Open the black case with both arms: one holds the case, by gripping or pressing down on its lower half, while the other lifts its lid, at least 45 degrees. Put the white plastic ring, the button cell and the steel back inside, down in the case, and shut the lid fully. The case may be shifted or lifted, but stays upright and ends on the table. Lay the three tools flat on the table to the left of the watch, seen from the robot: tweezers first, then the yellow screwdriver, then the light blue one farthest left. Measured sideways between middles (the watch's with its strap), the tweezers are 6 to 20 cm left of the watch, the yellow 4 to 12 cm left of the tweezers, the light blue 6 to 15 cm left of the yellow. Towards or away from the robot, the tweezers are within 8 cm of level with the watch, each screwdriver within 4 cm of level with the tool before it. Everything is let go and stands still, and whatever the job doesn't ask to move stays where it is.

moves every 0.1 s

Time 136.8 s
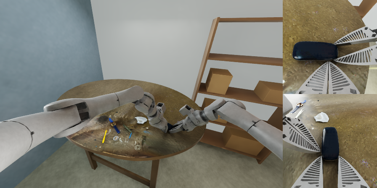C530 R553653392451579536559499581047e606586280 L542654387543586527579479442000e439553324 E500530

L500500503
L500500503
L500501503
L500501503
L500501504
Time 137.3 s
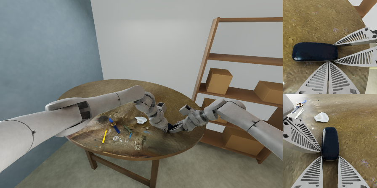C530 R554653392451579536559499581047e606586280 L543654388543586527579479442000e440553324 E500530

L500500500
L500500500
hold
hold
hold
L501501502
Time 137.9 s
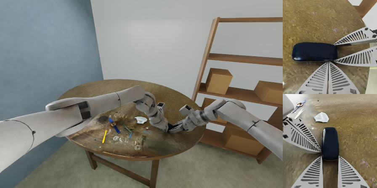C530 R554653392451579536559499581047e606586280 L543654388543586527579479442000e440553324 E500530

L502499504
L502497503
L501496502
L500495502
L500494502
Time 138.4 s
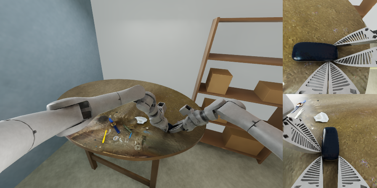C530 R554653392451579536559499581046e606586280 L543653388542587527579479442000e441553324 E500530

L501493502
L502493502
L502493502
R499500499499500500504 L502493502
L501493502
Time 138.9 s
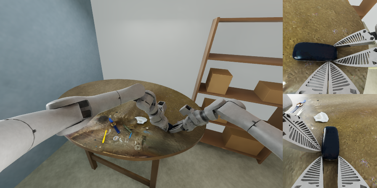C530 R554653392451580536559499581045e606586280 L543651388542587527579479442000e440552324 E500530

L501493502
L501494502
L501494502
L501494502
L500495502
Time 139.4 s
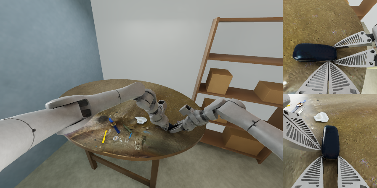C530 R554653392451580536559500581045e606586280 L543650388542587527579479442000e440551325 E500530

L500497502
L500498502
L500498502
L500500500
hold
hold
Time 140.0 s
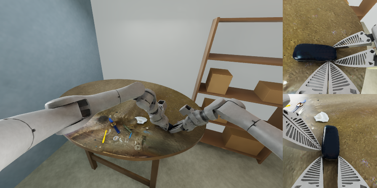C530 R554653392451580536559500581045e606586280 L543650388542587527579479442000e440552325 E500530

hold
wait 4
L500499500
L499499499
L497500497
L496500494
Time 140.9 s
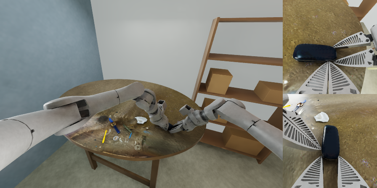C530 R554653392451580536559500581045e606586280 L542649388543586527579479442000e437553324 E500530

L495502493501500499500
L495503494502499498500
L495508498509497494500
L496511501516496489500
L498514496514496489500
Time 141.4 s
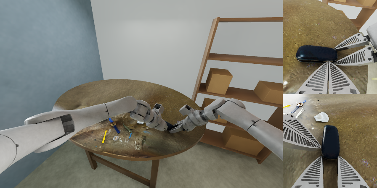C530 R553653392451580535559500581045e606586280 L542650388550575543579480442000e427562317 E500530

L498513495509497492500
L502507501504499496500
L504503504
L506495507
L506489508
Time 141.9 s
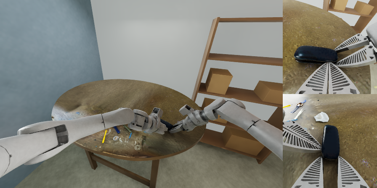C530 R553653392451580535559500581045e606586280 L544650390554569548579479442000e424567314 E500530

L505486508
L504486508e505498503
L505487509e506498504
R501500500500500500504 L507488509
R501500501500500500504 L506491510
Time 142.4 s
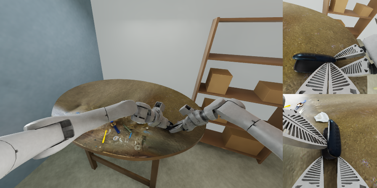C530 R553653392451580536559500581041e606586280 L547643394554569548579479442000e427565316 E500530

L507490512
L507493510
L506496507
L503499502
hold
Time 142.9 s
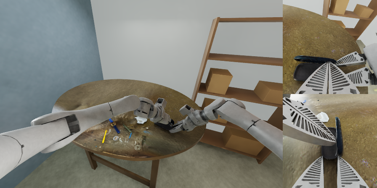C530 R554653392451580535559500581041e606586280 L549640398554569549579479442000e430562318 E500530

L500502499
L500502499
L500502499
hold
hold
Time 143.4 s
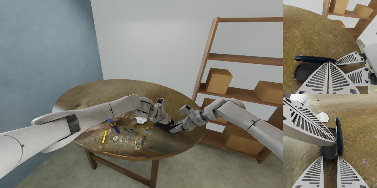C530 R554653392451580535559500581041e606586280 L549640398554569548579479442000e429563318 E500530

L495501492
L491502486
L477503474501499500514
L466504464503499500507
L453505459506498500512
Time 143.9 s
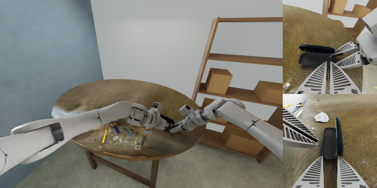C530 R554653392451580535559500581041e606586280 L540640386554567551579481441008e417566310 E500530

L444505460509496501508
L438505460511496502522e444509443
L436505459512496501517e445502438
L439512456511496501521
L442514457510496501514
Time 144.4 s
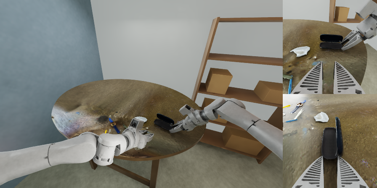C530 R554653392451580535559500581041e606586280 L511641369549555568583495444038e393567285 E500530

L453521465507497501512
L462527471505498501506
L475523482503499500500
L484519489501499500500
L493509496
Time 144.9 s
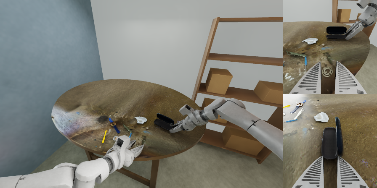C530 R554653392451580535559500581041e606586280 L497650359547550573584499446045e386564273 E500530

L497503498
hold
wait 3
L498499499
L497501498
L497502498
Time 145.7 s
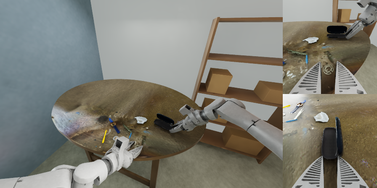C530 R554653392451580535559500581041e606586280 L496650359547550573584500446045e385564273 E500530

L497504498
L496505498
L498505499
L499505500
L500504500
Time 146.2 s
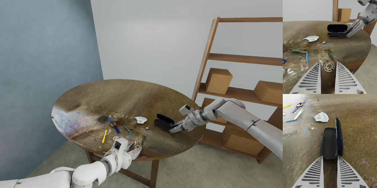C530 R554653392451580535559500581041e606586280 L495652358547550573584500446045e385564272 E500530

L500504499
L501504499
L501505500
L501505500
L500505499
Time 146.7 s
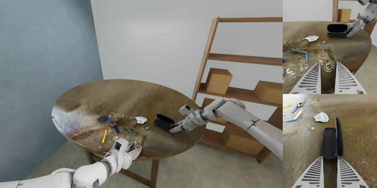C530 R554653392451580536559500581041e606586280 L495653359547549573584500446045e386565272 E500530

L499504498
L499503497
L499503497500500501495
L499504497500500501495
L499504498499500501490
L498504499499499500490
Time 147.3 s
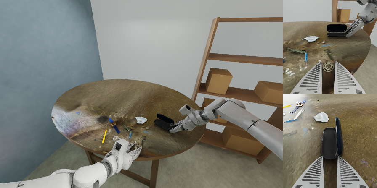C530 R554653392451580536559500581041e606586280 L496653358547549573584500446035e386566272 E500530

L498504499499499501490
L497504499499499501490
L498504499499500501490
L497503499499500501490
L497504500499499501490
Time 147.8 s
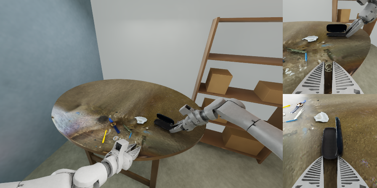C530 R554653392451580536559500581041e606586280 L496653358547549573584500446023e386566272 E500530

L497504500499499500495
L497503499499500500495
L498503499499500500495
L498504499500500501505
L498504500
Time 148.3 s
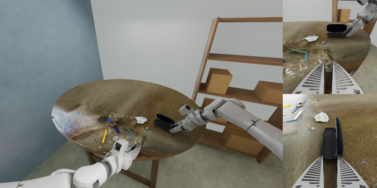C530 R554653392451580536559500581041e606586280 L496653358547549573584500446023e386566272 E500530

L498504500
L498503499
L498503499
L500500500
hold
hold
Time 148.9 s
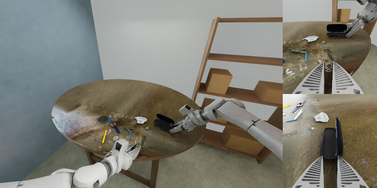C530 R554653392451580536559500581041e606586280 L495653359547549573584501446023e386566272 E500530

hold
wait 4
L501497501
L501493501
L503484502
L504476505501501499500
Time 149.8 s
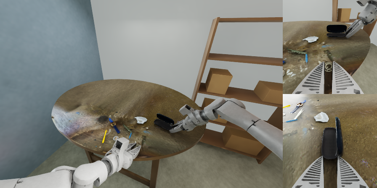C530 R554653392451580536559500581041e606586280 L496650358547550573584500446023e385564273 E500530

L506474507
L507475507
L511480510
L514485512
L519490515
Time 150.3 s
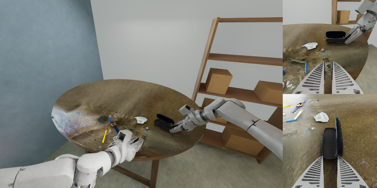C530 R554653392451580536559500581041e606586280 L501642362547550573584500445023e386563276 E500530

L522493517501502499500
L522496519e512518509
L522496519e514519509
L523501514
L522499516500501499500
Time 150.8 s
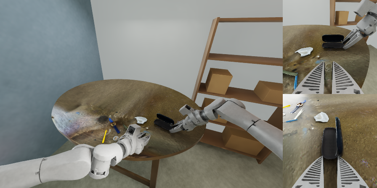C530 R554653392451580536559500581041e606586280 L511641370549550572583500444023e392571281 E500530

L521497519
L522497518501501500500
L523497518501502500500
L522497518
L522497518
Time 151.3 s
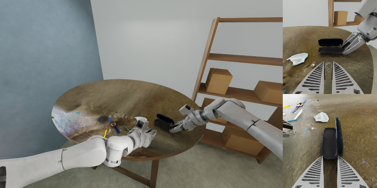C530 R554653392451580536559500581041e606586280 L520641378550550571582501442023e400576288 E500530

L523497518
L523497518500501499500
L522497518
L522497517
L523497517500502499500
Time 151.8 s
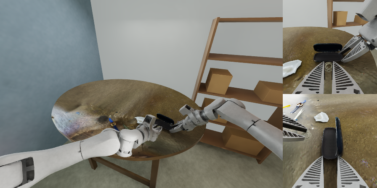C530 R554653392451580536559500581041e606586280 L531641386550550570581500442023e410579295 E500530

L523498517
L522499517e520507510
L521503516e521508508
L520507515501501499500
L518510513
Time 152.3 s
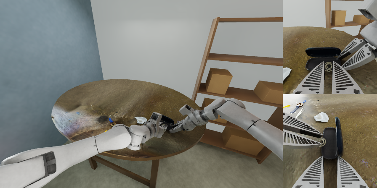C530 R554653392451580536559500581041e606586280 L540644393552550569580500440023e419581300 E500530

L515509514
L511510511
L508511509
L506508506
L504506504
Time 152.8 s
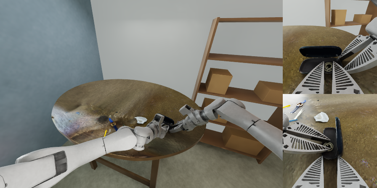C530 R554653392451580536559500581041e606586280 L544650397552549570580500440023e425583302 E500530

L502503503
L501501501
hold
hold
L501499501500501500514
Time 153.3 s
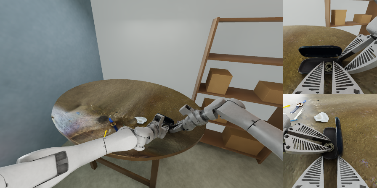C530 R554653392451580536559500581041e606586280 L544650397552549569580499440025e425583302 E500530

hold
L500499501500501500511
L500498501
L497490501500501501500
L494482501499502502500
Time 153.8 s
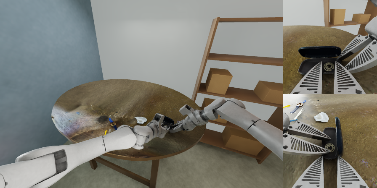C530 R554653392451580536559500581041e606586280 L544649397553550568579500439037e423580303 E500530

L476476503497505507500
L460475504495509511500
L442482507494513515500
L430492509493515518500
L423495511493515519495e474447512
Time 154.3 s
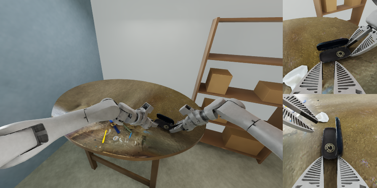C530 R554653392451580536559500581041e606586280 L520643397552570550563508423036e410561309 E500530

L421494513493514519495e482448511
L421495511492514519494
L422491513492514519500
L423486517493514519495
L425485517494514518500
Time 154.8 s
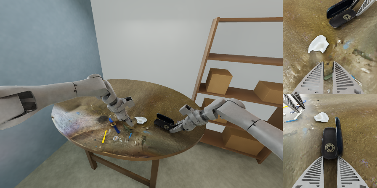C530 R554653392451580536559500581041e606586280 L481646398533591523535511407027e408537316 E500530

L429484517494515517500e514467513
L431487515493515517500
L437495510493514516500
L442497511494514515500
L453507509494512512495
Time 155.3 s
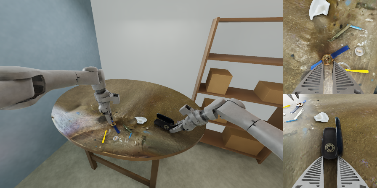C530 R554653392451580536559500581041e606586280 L446646402508600505508504400025e418527322 E500530

L464516507495509510495
L479517503497506506500
L490515500498504503500
L496508499499502502500e513501505
L500504499e509498503
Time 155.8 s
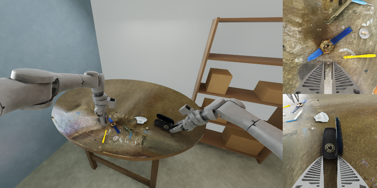C530 R554653392451580536559500581041e606586280 L436653402499600500500500400022e428530326 E500530

L504495505
L503497503
L503498502
L503499501
L503499501
L502499500
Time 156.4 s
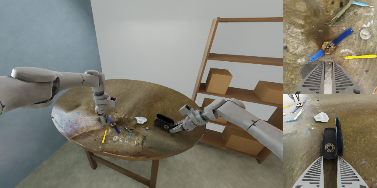C530 R554653392451580536559500581041e606586280 L437652403499600501500501400022e428530326 E500530

hold
hold
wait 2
L499501499
L499502498
L499503498
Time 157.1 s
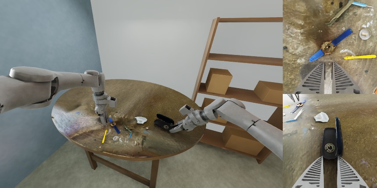C530 R554653392451580536559500581041e606586280 L437652403499600501500501400022e428529326 E500530

L499504499
L499505500e506502502
L499506499e507503502
L500503502
L500503501
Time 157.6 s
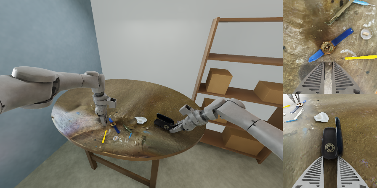C530 R554653392451580536559500581041e606586280 L437654403499600501500501400022e429530326 E500530

L500505500
L500506499
L500506499
L500505499
L500505499
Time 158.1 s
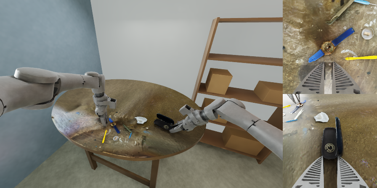C530 R554653392451580536559500581041e606586280 L437654403499600501501501400022e430530326 E500530

L500504499
L500504499499500500478
L500504499499500500478
L500504498499501500494
L500504498499501500496
